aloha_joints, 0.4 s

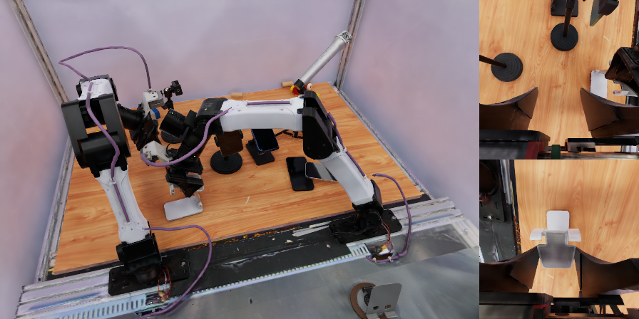R joints 66 130 121 -53 -15 -26, 191 183 113, -4 51 -86, 100 10 1, 65. L joints 8 105 88 -74 53 88, 349 238 155, 10 -79 -61, -99 -15 4, 85. Camera -403 163 779, 69 -16 -70, -23 -97 0
[0.136, 1.838, 1.542, -1.287, 0.918, 1.540, 0.99, 1.153, 2.266, 2.106, -0.930, -0.259, -0.456, 0.76]

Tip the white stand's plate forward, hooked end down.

[0.136, 1.838, 1.542, -1.287, 0.918, 1.540, 1.00, 1.142, 2.220, 2.094, -0.962, -0.260, -0.458, 1.00]
